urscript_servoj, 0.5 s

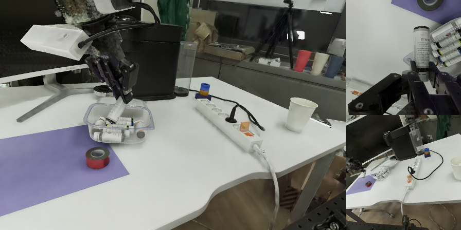R joints 31 13 -8 -132 -31 138 114, 488 132 161, 10 -39 -92, 92 40 -7, 22. Camera 54 282 335, 76 -50 -42, -50 -86 12
servoj([0.5385, 0.2292, -0.1347, -2.3085, -0.5491, 2.4012, 1.9846])
rq_move(191)

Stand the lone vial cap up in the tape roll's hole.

servoj([0.7239, 0.4169, -0.1478, -2.1591, -0.7313, 2.2146, 2.3998])
rq_move(254)
